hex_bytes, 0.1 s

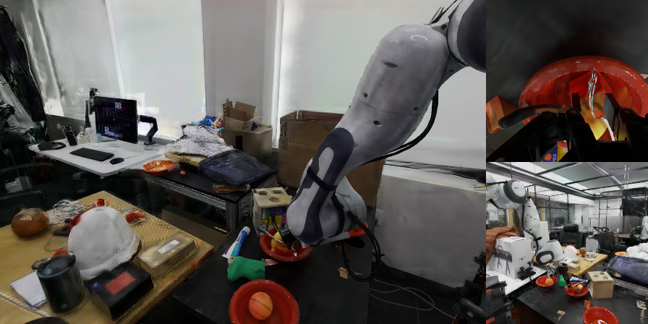R 169 518 625, -8 95 29, -96 1 -29, 30. Camera 604, 0 35 94, 100 -1 0

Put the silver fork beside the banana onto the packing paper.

80D7FA81A800800800A76
